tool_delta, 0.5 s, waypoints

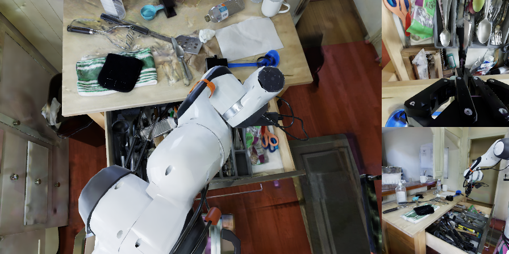R 189 861 371, -2 97 23, -100 0 -6, 9. Camera 933, 0 95 31, 100 0 0

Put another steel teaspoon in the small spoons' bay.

R566476643501497498491
